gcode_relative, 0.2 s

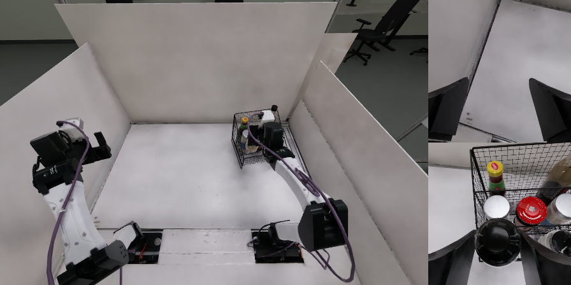R 414 -236 245, 92 14 -37, 15 -99 -1, 61. L 258 426 338, 86 24 -46, 27 -96 0, 92. Camera -126 -36 850, 63 0 -77, -1 -100 -1

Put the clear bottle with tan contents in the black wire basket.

T1 G91 G1 X-0.2 Y0.4 Z0.4 A0.2 B0.2 C0.1 S22.9
